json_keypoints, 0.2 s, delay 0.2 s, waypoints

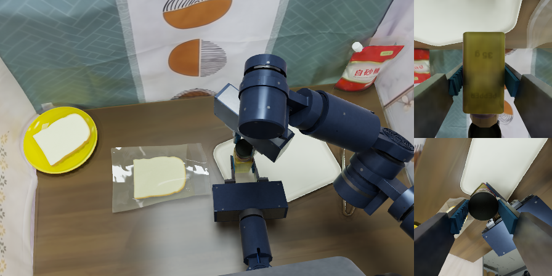R 385 -91 202, 0 0 -100, -78 -63 0, 43. L 383 -91 105, 92 -9 -39, 10 100 0, 44. Camera 100 41 971, 38 -6 -92, -15 -99 0
{"right": {"points": [385.0, -90.5, 321.8, 409.2, -70.9, 201.7, 360.3, -110.4, 201.8]}, "left": {"points": [273.2, -80.3, 151.5, 386.5, -59.4, 105.2, 380.3, -123.0, 105.3]}}

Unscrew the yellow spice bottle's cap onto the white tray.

{"right": {"points": [383.4, -90.1, 320.1, 403.8, -74.3, 200.0, 363.4, -107.2, 200.1]}, "left": {"points": [273.4, -80.7, 151.9, 386.1, -65.2, 105.8, 381.1, -117.0, 105.6]}}
